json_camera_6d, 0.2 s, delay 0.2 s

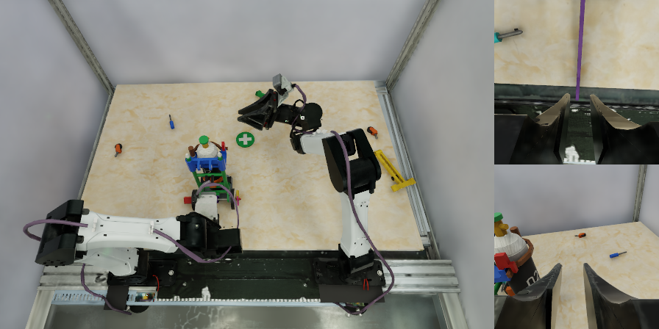R -14 -151 896, -97 -19 -15, 6 -80 59, 23. L -110 216 881, 1 -5 100, 100 -3 -1, 23. Camera 946, -4 -49 -87
{"right": {"position": [-0.014, -0.151, 0.896], "rotation": [0.231, -0.568, -0.790, 0.062, -0.802, 0.594], "gripper": 0.023}, "left": {"position": [-0.110, 0.216, 0.881], "rotation": [-0.032, -0.998, -0.054, 0.999, -0.032, -0.008], "gripper": 0.023}}

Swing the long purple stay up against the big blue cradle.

{"right": {"position": [-0.014, -0.151, 0.896], "rotation": [0.231, -0.568, -0.790, 0.062, -0.802, 0.594], "gripper": 0.022}, "left": {"position": [-0.108, 0.230, 0.888], "rotation": [-0.027, -1.000, -0.013, 1.000, -0.027, -0.015], "gripper": 0.024}}
